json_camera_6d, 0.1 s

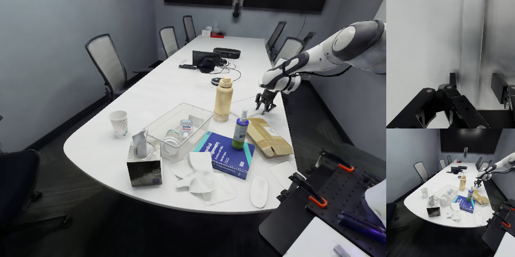R 425 -111 1190, -16 70 70, 51 66 -55, 49. Camera 597, 4 -81 -58
{"arm": {"position": [0.425, -0.111, 1.190], "rotation": [0.843, -0.267, 0.466, 0.512, 0.664, -0.545], "gripper": 0.049}}

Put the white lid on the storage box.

{"arm": {"position": [0.425, -0.107, 1.196], "rotation": [0.846, -0.280, 0.453, 0.510, 0.671, -0.539], "gripper": 0.048}}
